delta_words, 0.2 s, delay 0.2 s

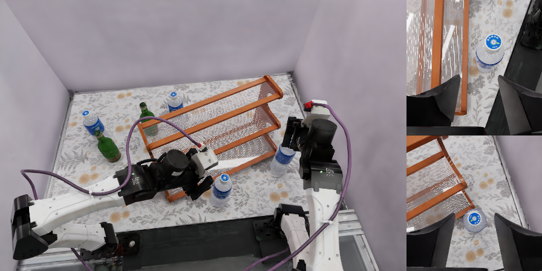R 287 683 443, 10 43 90, 99 1 -12, 60. L -13 731 313, 72 56 40, 46 3 -89, 61. Camera 953, -2 84 54, 100 2 0

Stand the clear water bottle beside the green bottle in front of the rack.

R left 23 up 26 near 14 tipnear 4 ccw 5 close 1 L left 55 up 28 near 11 ccw 7 tipright 3 open 9
